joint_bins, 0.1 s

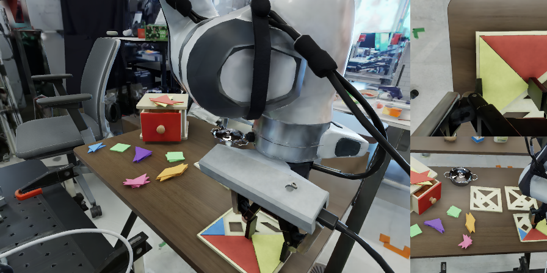R joints -16 37 -7 -120 10 158 -33, 517 -232 16, -1 -1 -100, -5 100 -1, 58. Camera 249 -348 318, 65 64 -41, 71 -70 4

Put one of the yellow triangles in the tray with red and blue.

128 128 128 128 128 128 128 69
